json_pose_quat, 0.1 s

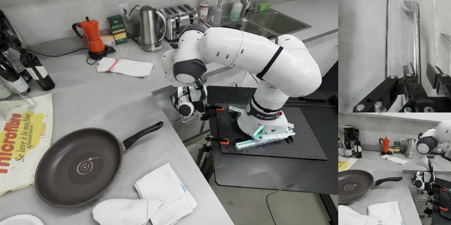R 266 -349 151, -15 -72 -68, -39 68 -62, 26. Camera 360 507 1100, 5 -64 -77, -100 -7 0
{"arm": {"position": [0.266, -0.349, 0.151], "rotation": [0.148, 0.157, -0.904, 0.370], "gripper": 0.026}}

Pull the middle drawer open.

{"arm": {"position": [0.262, -0.346, 0.146], "rotation": [0.154, 0.164, -0.908, 0.353]}}
